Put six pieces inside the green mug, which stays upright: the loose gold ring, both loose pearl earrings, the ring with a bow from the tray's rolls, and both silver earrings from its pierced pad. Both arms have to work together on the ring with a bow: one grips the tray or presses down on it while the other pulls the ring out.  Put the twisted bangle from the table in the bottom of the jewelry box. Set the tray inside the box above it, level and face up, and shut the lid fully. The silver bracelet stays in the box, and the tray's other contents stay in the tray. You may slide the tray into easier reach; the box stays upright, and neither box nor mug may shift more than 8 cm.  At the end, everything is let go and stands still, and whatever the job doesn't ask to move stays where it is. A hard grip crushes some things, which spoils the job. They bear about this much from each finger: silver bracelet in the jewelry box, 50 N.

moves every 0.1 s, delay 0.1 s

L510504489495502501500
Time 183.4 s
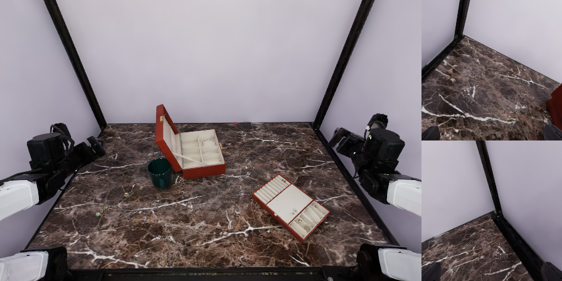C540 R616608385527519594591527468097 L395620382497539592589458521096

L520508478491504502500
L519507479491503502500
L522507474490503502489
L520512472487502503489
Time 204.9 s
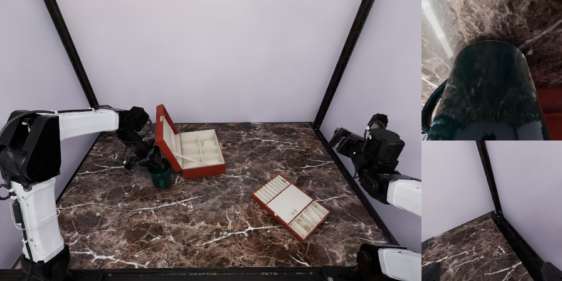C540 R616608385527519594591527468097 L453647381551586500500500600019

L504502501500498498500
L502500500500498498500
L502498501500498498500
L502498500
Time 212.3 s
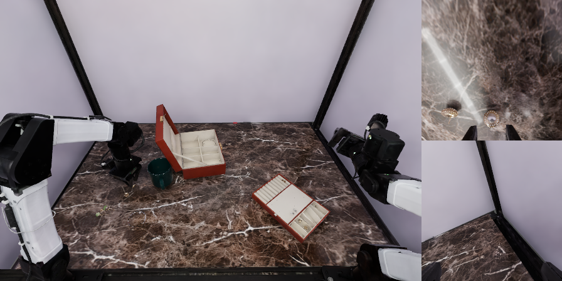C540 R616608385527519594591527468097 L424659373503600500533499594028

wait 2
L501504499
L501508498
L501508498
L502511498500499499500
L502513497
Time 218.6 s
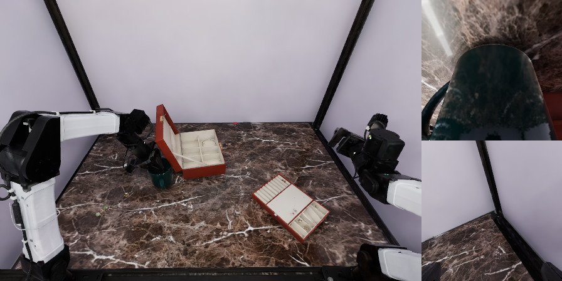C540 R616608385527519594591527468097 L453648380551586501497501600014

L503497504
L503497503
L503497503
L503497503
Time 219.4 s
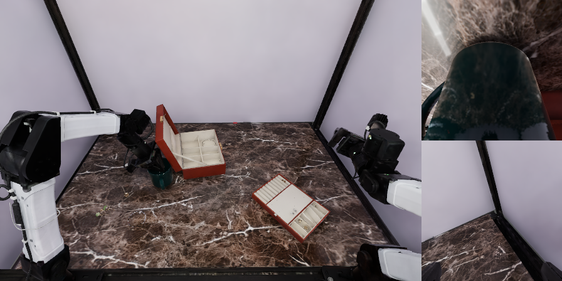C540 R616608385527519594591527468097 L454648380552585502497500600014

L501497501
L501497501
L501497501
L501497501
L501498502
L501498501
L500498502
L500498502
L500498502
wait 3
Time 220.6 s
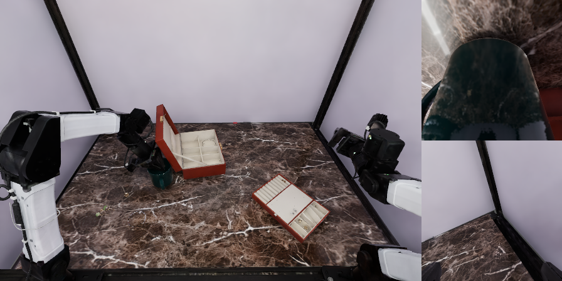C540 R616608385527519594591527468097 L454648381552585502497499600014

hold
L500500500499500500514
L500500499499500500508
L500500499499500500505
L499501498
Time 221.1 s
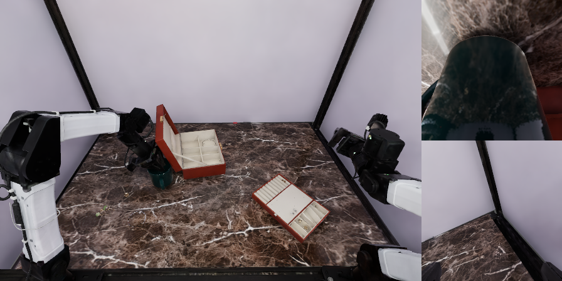C540 R616608385527519594591527468097 L455647381553585503497498600024

L497494497
L494485498
L489477498
L485471498
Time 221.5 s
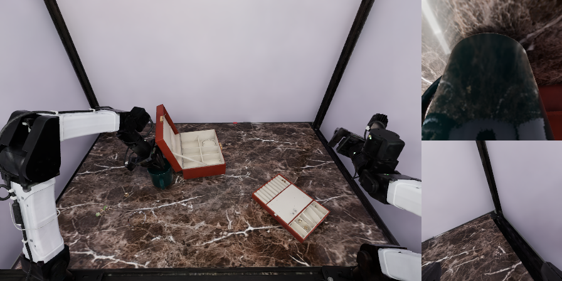C540 R616608385527519594591527468097 L455645381553585502497500600023

L477466496500501501500
L471460494
L463469488503501507504
L458481480505502512500
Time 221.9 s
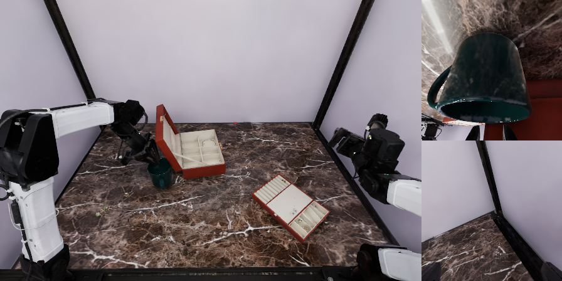C540 R616608385527519594591527468097 L449639382552585501496501600023

L461492477505502514500
L458509473504502519500
L456520474503501521500
L459523477503501521500
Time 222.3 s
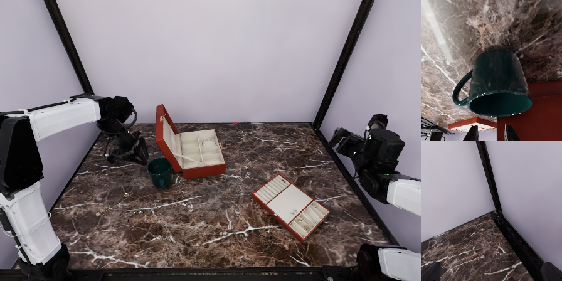C540 R616608385527519594591527468097 L441636376544590503497498600026

L459524480503501522505
L460523483504500523505
L463521485504500521500
L465523485503500520500
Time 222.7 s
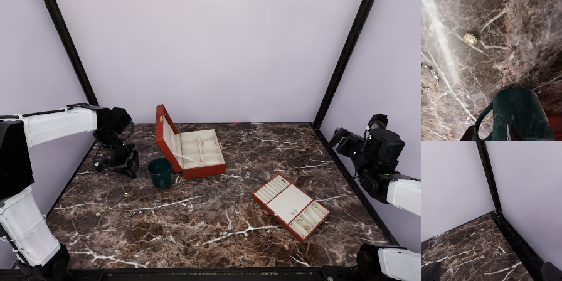C540 R616608385527519594591527468097 L431644368527596500498500600030

L469521489503500518500
L473521490503500517500
L476518491503500515500
L481513493503501512500
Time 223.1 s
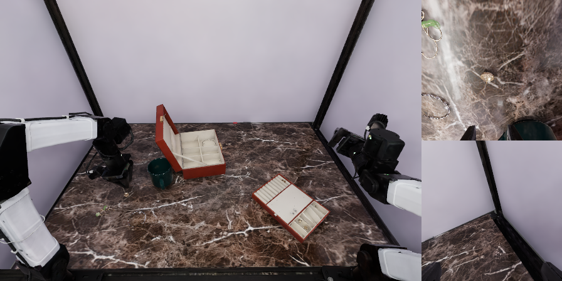C540 R616608385527519594591527468097 L425651364514599498498502600030

L485511496503501509500
L488509498503500507500
L490510498503500506500
L491511497503500506500
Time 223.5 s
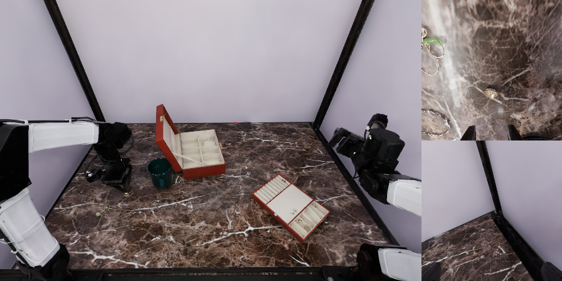C540 R616608385527519594591527468097 L422654363509600499498501600030

L491512497502500506500
L491512497502500506500
L491512497502500506500
L491510497501500506500
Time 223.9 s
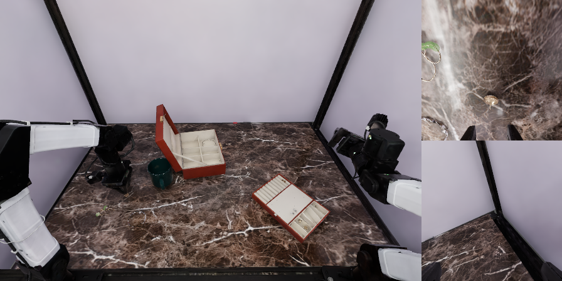C540 R616608385527519594591527468097 L422656363508600500498500600030

L492508496501500506500
L492506497500500505500
L492506496500500505500
L492506496500500505500
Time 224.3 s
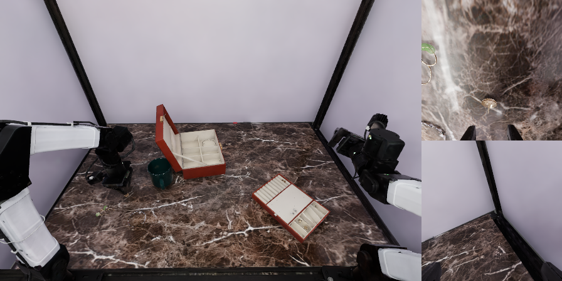C540 R616608385527519594591527468097 L422657363508600501498499600030

L492506495500500505500
L493505496500500505500
L495503497500500503500
L497500500
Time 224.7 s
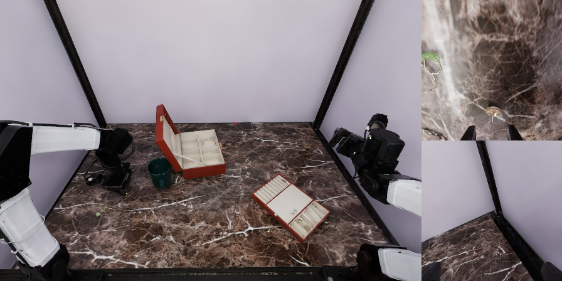C540 R616608385527519594591527468097 L420658362505600501498500600030

hold
hold
hold
hold
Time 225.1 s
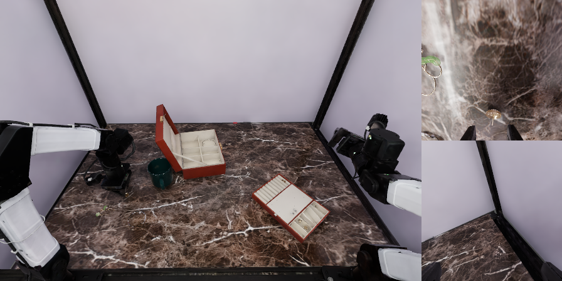C540 R616608385527519594591527468097 L420659362503600501498499600030

L500504500
L500508500
L500508500
L500509501
L500509502
L499510502
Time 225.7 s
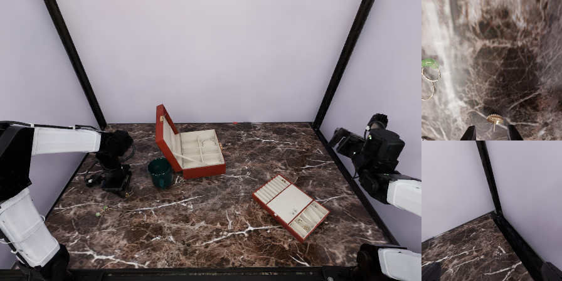C540 R616608385527519594591527468097 L420660362504600502498499600030

L499512501
L499513501
L499513500
L500510500
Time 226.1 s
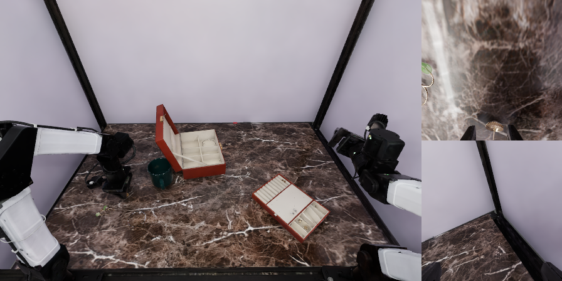C540 R616608385527519594591527468097 L420663362504600502498498600030

L500507501
L500505501
L499504501
L499504500498500500495
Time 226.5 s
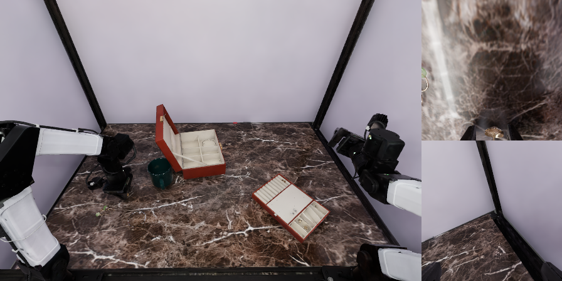C540 R616608385527519594591527468097 L420664362504600502498498600030

L499504500498500500495
L500504500499500500492
L500501501500500500492
L500501501500500500492
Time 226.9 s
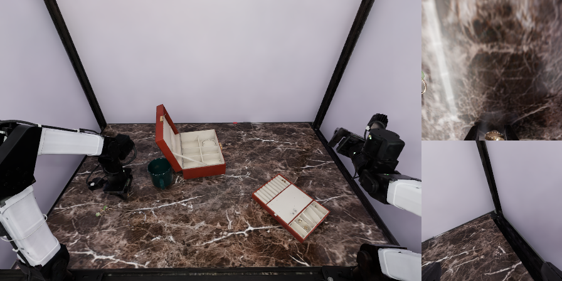C540 R616608385527519594591527468097 L420665362503600502498498600023

L500501500499501500492
L500501500499501500492
L500501500499500500493
L500501500500500500494
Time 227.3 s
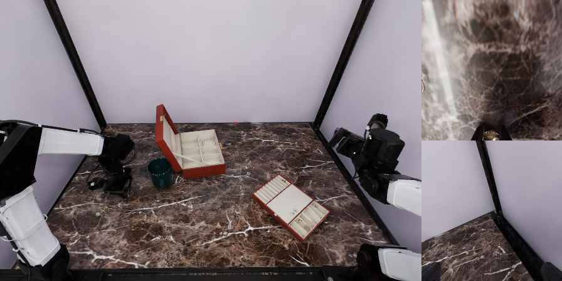C540 R616608385527519594591527468097 L420665362503600502498498600015

L500501500500500500495
L500501500500500500495
L500501500499500500506
hold
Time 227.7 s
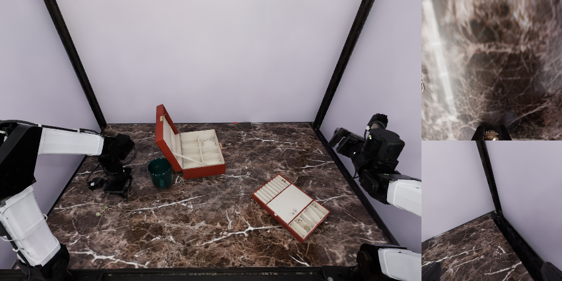C540 R616608385527519594591527468097 L420665362503600502498498600015

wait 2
L500490501
L500479501
L503465509499500496500
L506452517499500493500
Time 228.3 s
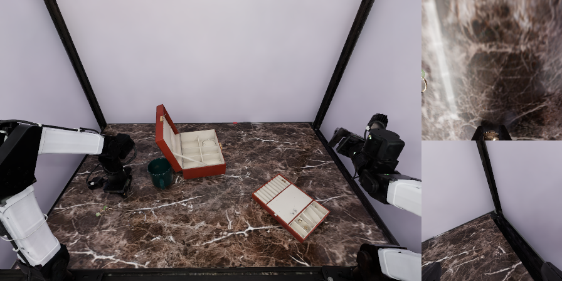C540 R616608385527519594591527468097 L420663362503600501498499600015

L510446528498500488500
L514448532496500485500
L516454530492501483500
L518458527490501481500
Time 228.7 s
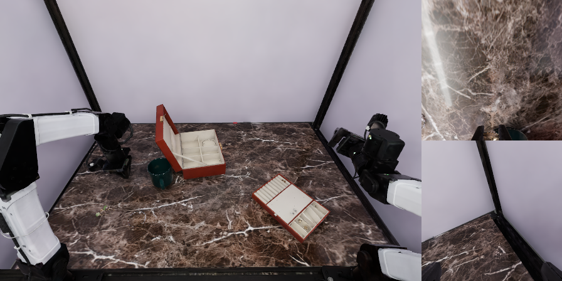C540 R616608385527519594591527468097 L422649375512599504496497600015

L521455525490502480500
L524452524491502478500
L534459507495502478500
L543468489497502477500
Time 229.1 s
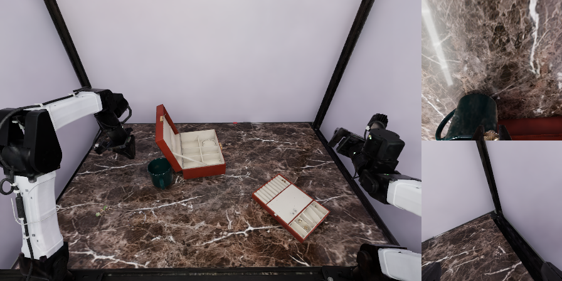C540 R616608385527519594591527468097 L426638390528596500495501600015

L544477475498502480500
L548483474502502482500
L551485478508501483500
L546485484510500485500
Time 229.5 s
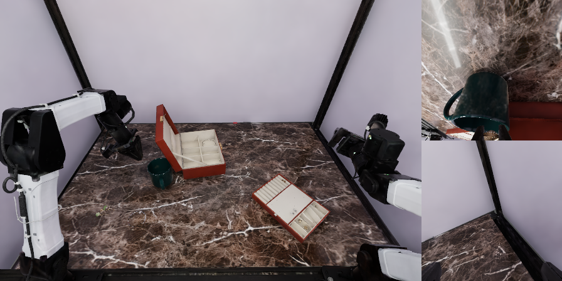C540 R616608385527519594591527468097 L435639384542591493498508600015

L541493493510499487500
L536498502509498490500
L529500505508498492500
L526499504506499493500
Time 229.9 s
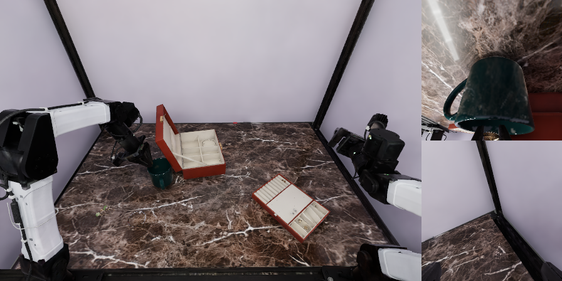C540 R616608385527519594591527468097 L445643380547588496499505600015

L523497504506499494500
L520499502504499494500
L518498500503499495500
L516498500502500495500
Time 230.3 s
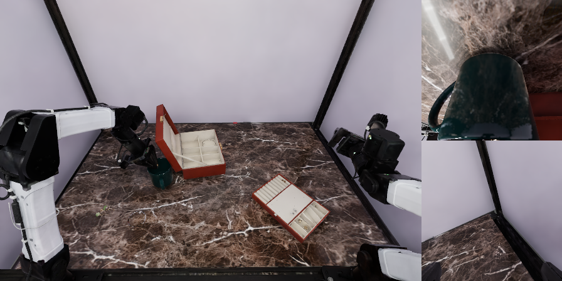C540 R616608385527519594591527468097 L449646381549587500498501600015

L516498500502500495500
L515500498501500496500
L515502497501500496500
L515503497500500496500
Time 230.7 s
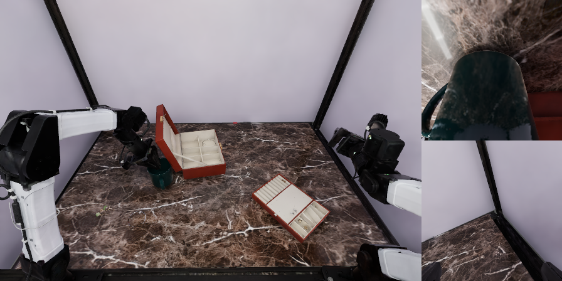C540 R616608385527519594591527468097 L450647382549587502497500600015

L514502497500500496500
L513500498500500496500
L511498497500500497500
L509498497500500497500
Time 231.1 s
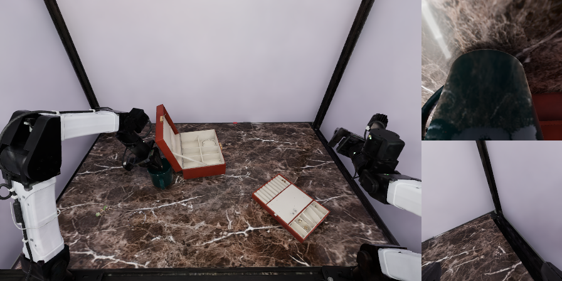C540 R616608385527519594591527468097 L452648382550587502497499600015

L508497497
L508497497
L508497497
L507497497
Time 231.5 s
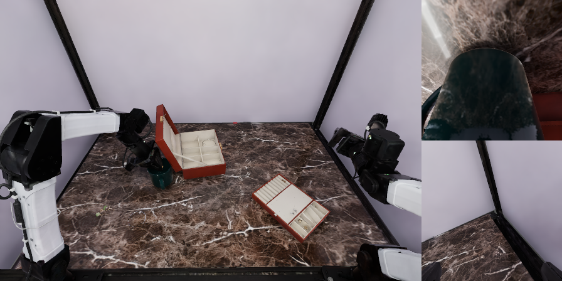C540 R616608385527519594591527468097 L453649382550586502497499600015

L506496498
L504495499
L502495500
L501496500
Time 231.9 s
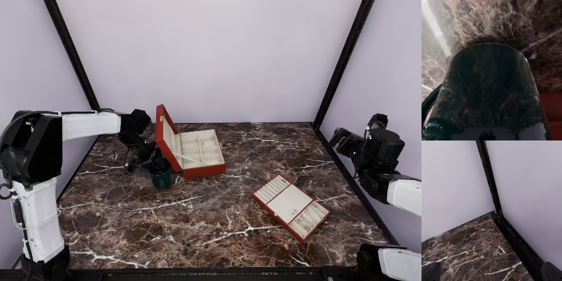C540 R616608385527519594591527468097 L454649381552586501497500600015

L501496500
L500497500
L500497500
L500497500
L500497500
L500497500
L500497500
L500497500
L500497500
L500498500
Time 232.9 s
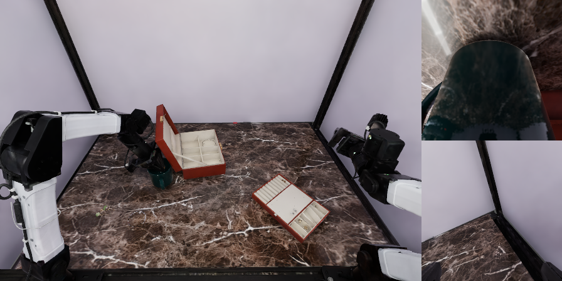C540 R616608385527519594591527468097 L454648381552585501497500600015

hold
hold
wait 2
R494507493496494500493
R488514486492488499493
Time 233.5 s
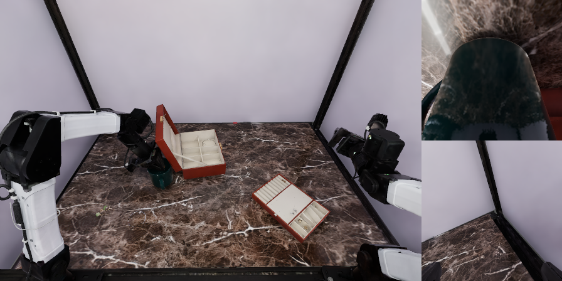C540 R616608385527519594591527468096 L454648381552585502497500600015

R481521478488483499487 L499500501500500500514
R479529473484479497491 L499500501500500500508
R477538472481477497487 L499500501500500500505
R476544472478476497492 L499499501
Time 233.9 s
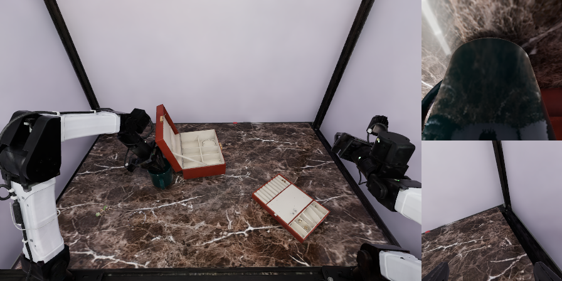C540 R611608380514523596595526480081 L454648381552585502497500600024

R474546472477475497488 L498492501
R472545471477474497492 L496484500
R472543470478474497488 L491475500
R472539469480473498492 L486467502
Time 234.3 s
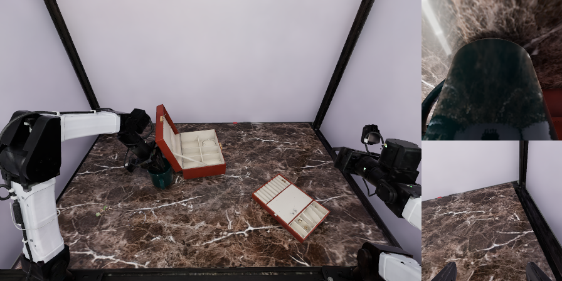C540 R606617372495540592598521496066 L454647380552585501497501600023

R473534469481473498488 L482459501
R473529469482473498492 L476457499
R473524471483473498488 L476466483501504502500
R473520472485474498492 L479476467502508503500
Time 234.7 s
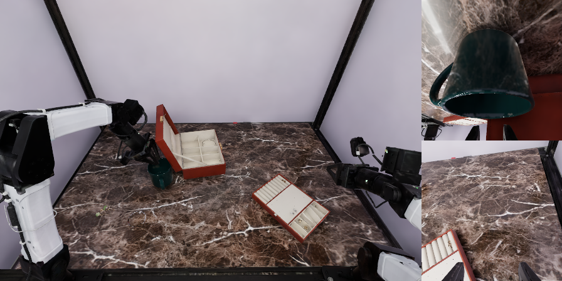C540 R600628364477556580597520514052 L450637381552585503497498600023

R480514478489479499495 L485487466501509504500
R481514478489480499492 L486504461500509508500
R482512478490481499492 L487517462500508512500
R484509481491483500495 L489524465500508514500
